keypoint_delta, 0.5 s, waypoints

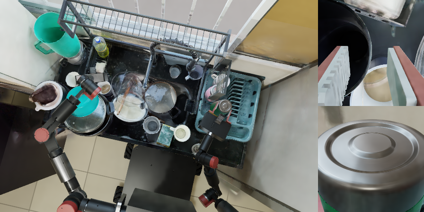R 336 1229 135, 50 27 83, 86 1 -52, 70. L -337 1261 309, -3 96 27, 99 0 11, 24. Camera 1422, 0 99 12, 100 0 0

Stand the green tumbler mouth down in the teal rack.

R500529500536500479466499521 L500500500504500500495500499
